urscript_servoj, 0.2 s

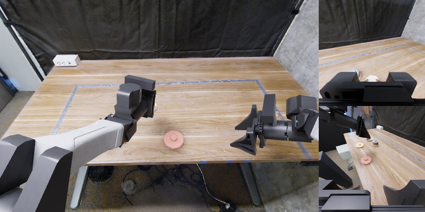R joints -17 87 56 -38 -59 -65, 327 -223 121, 44 76 -48, 87 -50 0, 74. L joints -20 100 59 21 2 1, 473 75 141, 87 -35 -34, -37 -93 0, 22. Camera 15 49 626, 68 -2 -73, -4 -100 -1
servoj([-0.3052, 1.5261, 0.9841, -0.6553, -1.0308, -1.1406]) # right
rq_move(0) # right
servoj([-0.3411, 1.7433, 1.0258, 0.3730, 0.0384, 0.0117]) # left
rq_move(177) # left

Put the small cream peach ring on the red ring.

servoj([-0.4036, 1.6275, 0.9100, 0.3722, 0.0394, 0.0121]) # left
rq_move(255) # left
